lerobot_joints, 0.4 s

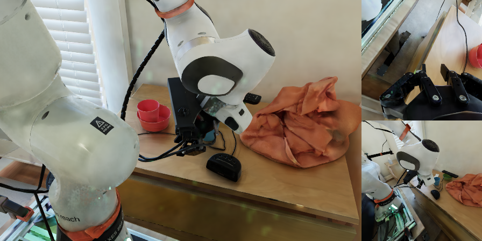R joints -13 -17 -20 -165 25 131 5, 273 -74 128, -2 47 -88, 83 50 25, 38. Camera -248 -289 630, 74 31 -60, 38 -93 0
{"j1.pos": -12.8, "j2.pos": -17.3, "j3.pos": -19.8, "j4.pos": -165.0, "j5.pos": 24.5, "j6.pos": 131.2, "j7.pos": 4.9, "grip.pos": 43}

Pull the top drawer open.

{"j1.pos": -11.8, "j2.pos": -1.4, "j3.pos": -26.4, "j4.pos": -166.4, "j5.pos": 48.2, "j6.pos": 137.6, "j7.pos": -12.9, "grip.pos": 31}
